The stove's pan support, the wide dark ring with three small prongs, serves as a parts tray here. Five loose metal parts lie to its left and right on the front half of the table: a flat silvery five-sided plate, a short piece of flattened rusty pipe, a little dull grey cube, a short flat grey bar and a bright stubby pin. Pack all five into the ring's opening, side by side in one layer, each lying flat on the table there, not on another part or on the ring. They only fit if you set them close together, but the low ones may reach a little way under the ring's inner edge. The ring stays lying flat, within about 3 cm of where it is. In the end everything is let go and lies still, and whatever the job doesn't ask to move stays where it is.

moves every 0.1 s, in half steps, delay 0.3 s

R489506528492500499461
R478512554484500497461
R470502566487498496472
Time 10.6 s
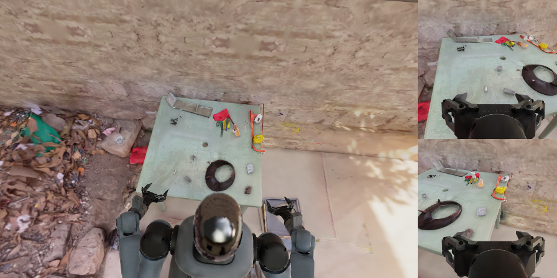C560 R598816338486558580598500517103e585769192 L437815355532556577593497464104e436783210

R470506566486498498490e700424583
R470518560480496496500e710400616
R477526551481496494500
R480524556483498494500
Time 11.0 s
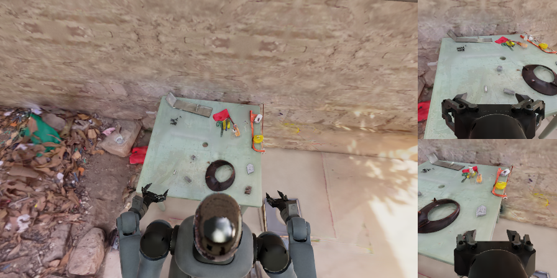C560 R594818351488567573599502515066e607769207 L437815355532556577593497464104e436783210

R478526560483500494500e596452653
R483520560485498493500e572456647
R485524558483500494500
R487526565483500494500
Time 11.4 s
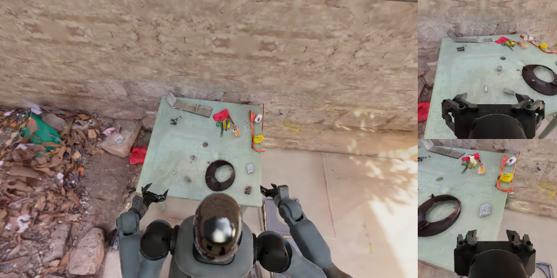C560 R589823360488576564599502516065e634757229 L437815355532556577593497464104e436783210

R487524567485500495500e520480635
R492528569483500494500e510474638
R491532573482502492500e501472641
R492534571483502493500e492472634
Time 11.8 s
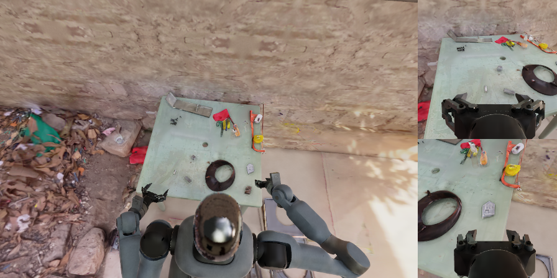C560 R583829372490584553599502516065e643752260 L437815355532556577593497464104e436783210

R492536569483500493500e484470627
R498536565483502493500
R499534554485502495500
R503522535493502496500
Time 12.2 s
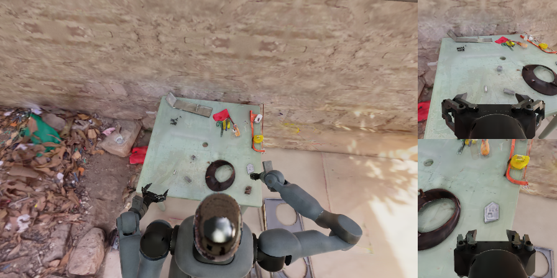C560 R579837383492591541599501516065e643748284 L437815355532556577593497464104e436783210

R506520527495502496500
R497524522492500499500e480480548
R497522522492500498500e480476550
R505516523495502496500
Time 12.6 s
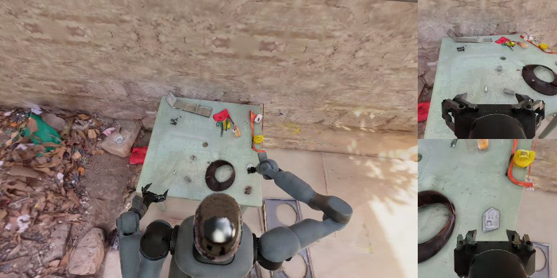C560 R578843391495594534599500515065e638744300 L437815355532556577593497464104e436783210

R501514517494500498500
R503512511
R501510511496502499500
R499510508e486470529
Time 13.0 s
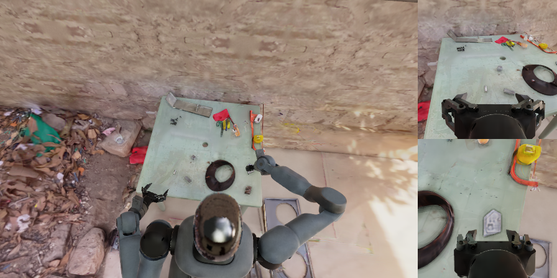C560 R577847394495596529599500515065e635742307 L437815355532556577593497464104e436783210

R501508511e486464531
R505506512499500497500
R501506509
R501502504
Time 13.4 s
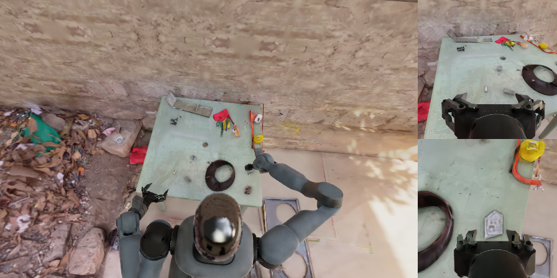C560 R577849396496596527599500515065e632739313 L437815355532556577593497464104e436783210

Re495484509
Re495484509
hold
hold
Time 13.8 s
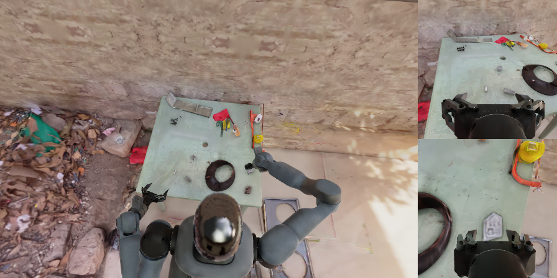C560 R577850397496597526599500515065e631737315 L437815355532556577593497464104e436783210

hold
hold
hold
hold
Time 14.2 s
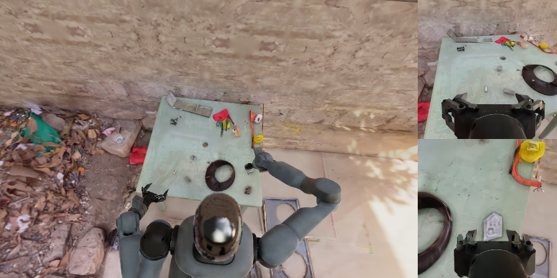C560 R577850397496596526599500515065e631735315 L437815355532556577593497464104e436783210

hold
hold
R499514504
R499526508
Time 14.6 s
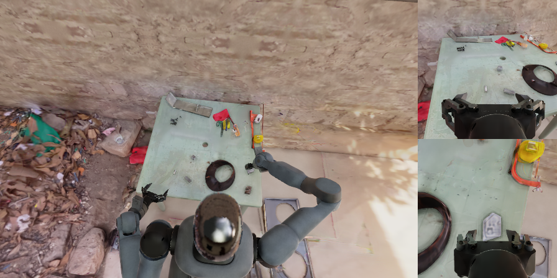C560 R577850397497596526599499515065e630735316 L437815355532556577593497464104e436783210

R504530506e484490524
R504524506e483482526
R506516506499500497500
R504514506
R503512503
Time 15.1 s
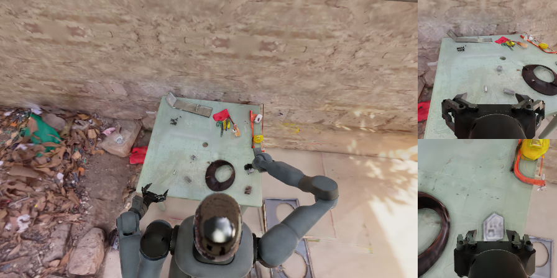C560 R577855398496596526599500515065e628735319 L437815355532556577593497464104e436783210

R504514501e486482518
R501514503e482476522
R504510506
R503506503
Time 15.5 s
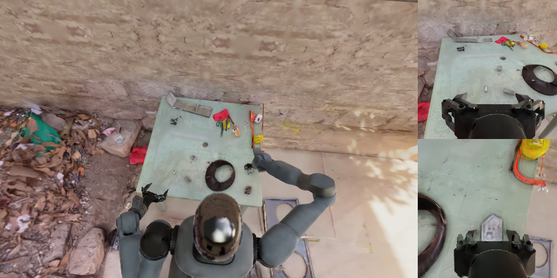C560 R577858399496597525599500514065e626734321 L437815355532556577593497464104e436783210

hold
hold
hold
hold
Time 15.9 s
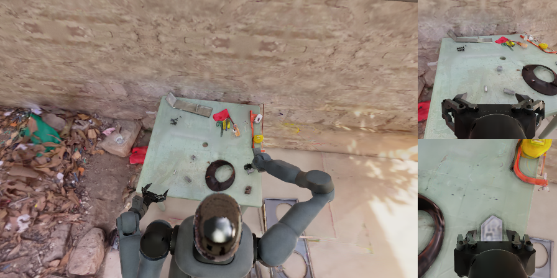C560 R577859400497597525599499515065e625732324 L437815355532556577593497464104e436783210

hold
R500500500500502500460
R500500500500502500460
R500500500500500500460
R500498500499500502460
R500498500499500502460
R502500501500500500460
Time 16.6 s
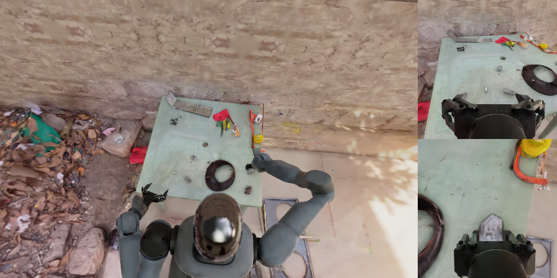C560 R577859400497597526599499514046e625732324 L437815355532556577593497464104e436783210

R500478500
R500456500
R473438500502484501490
R447434495502470501490e491444508
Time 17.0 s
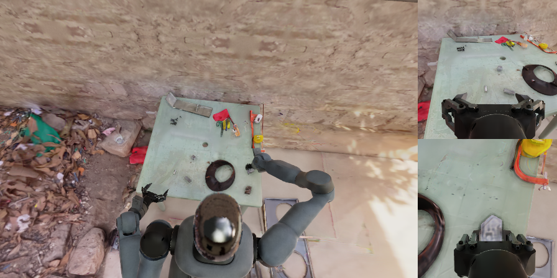C560 R578858399497597525599499514046e625730323 L437815355532556577593497464104e436783210

R427454491499468502490e477448524
R427476491500468500490
R442490490500476500490
R443496488497476501490
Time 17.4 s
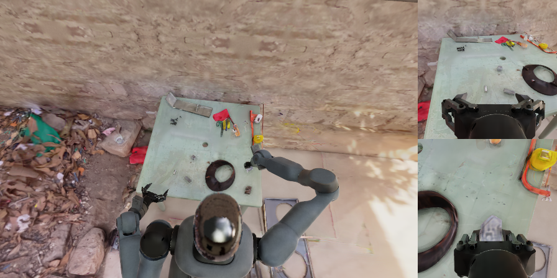C560 R571848399493597525596500527046e625724323 L437815355532556577593497464104e436783210

R432498489500472500490e457468536
R442498492500478500490e452460537
R446500493500476500490
R446506493500476500490
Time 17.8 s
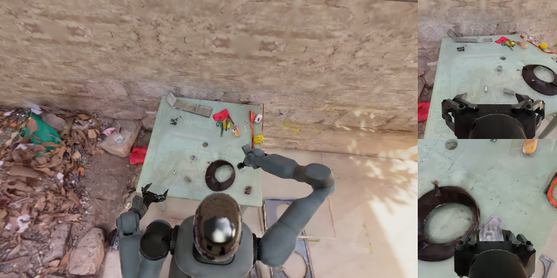C560 R556846397488597523588500547046e619720329 L437815355532556577593497464104e436783210

R447506494500480500490
R468504496500488500490e458472524
R478510497500490500490e454468525
R485514501501488498490
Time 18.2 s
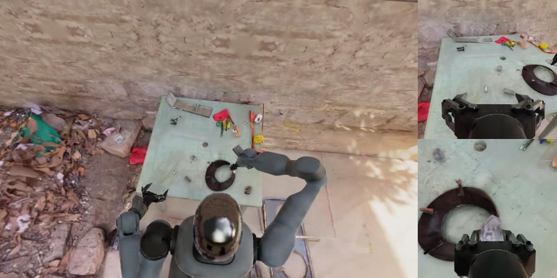C560 R546846396485597521580500560046e611716335 L437815355532556577593497464104e436783210

R484516499500488500490
R485512500500492500490e465486516
R488510498498494499490e461480517
R491506501501494498490
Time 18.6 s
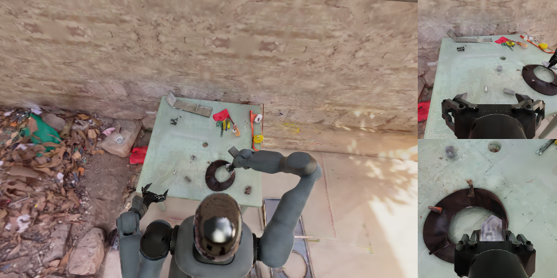C560 R540849395483597519574500567046e603712339 L437815355532556577593497464104e436783210

R495506503500494500490
R492508499500494500490
R492508499500496500490e474490510
R492508498500496500490e474488510
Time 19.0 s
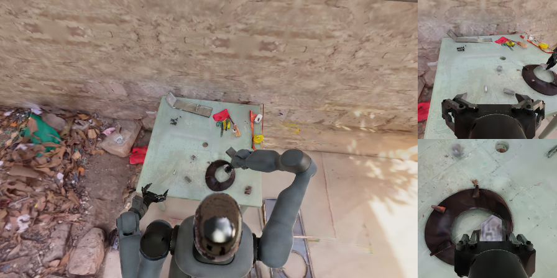C560 R537851394482597518571500571046e598711342 L437815355532556577593497464104e436783210

hold
hold
hold
hold
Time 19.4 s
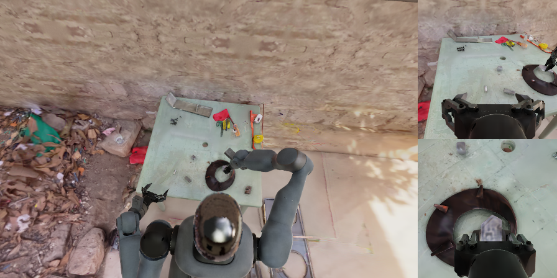C560 R536852394482597518569500572046e595710343 L437815355532556577593497464104e436783210

R503502503500498500490
R506508506500496500490
R505518504
R503524499
R501522498
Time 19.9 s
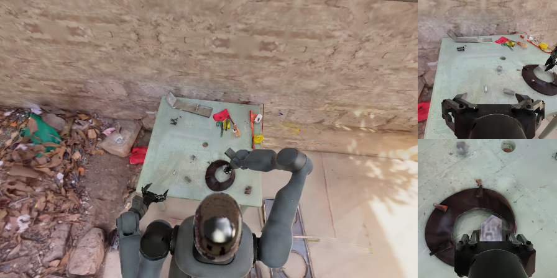C560 R537852395481597518568500573046e595710343 L437815355532556577593497464104e436783210

R502516501
R500512500
R503512499
R508510501
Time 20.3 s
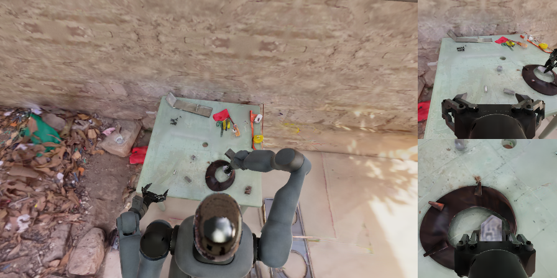C560 R537856395481597518568500573046e594713344 L437815355532556577593497464104e436783210

R510510501
R508508502
R504504499
hold
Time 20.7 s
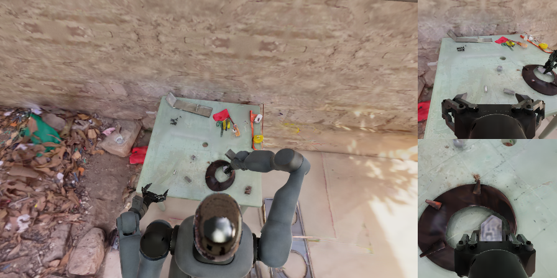C560 R538858395481597518568500574046e594714344 L437815355532556577593497464104e436783210

hold
hold
R501502498500500500514
R501502498500500500505
hold
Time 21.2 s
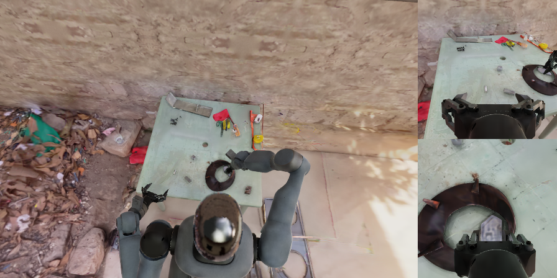C560 R538859396481597518568500573046e594715344 L437815355532556577593497464104e436783210

hold
hold
hold
R500488500
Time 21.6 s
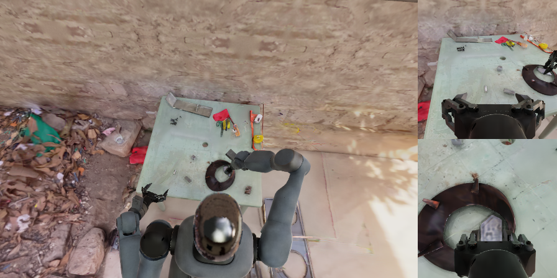C560 R538859395481597518568500573051e594714344 L437815355532556577593497464104e436783210

R500474500
R499454502
R497442501
R507448490499514502500
R516460476499528502500
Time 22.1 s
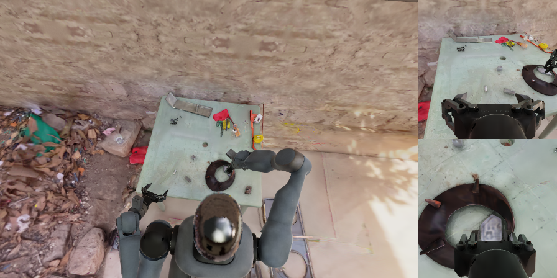C560 R539854395482597517568500573051e596711343 L437815355532556577593497464104e436783210

R526476460500532500500
R523482455500532500500
R526492452497534501500e528484479
R525494455499534502500e528490479
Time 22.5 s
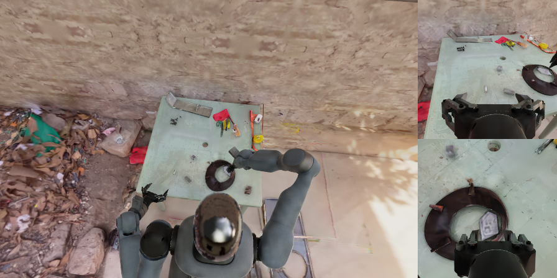C560 R542847393484597520578499563051e600706339 L437815355532556577593497464104e436783210

R531498455500532500500
R530498453498532499500
R530498453500534500500
R529498455499534502500
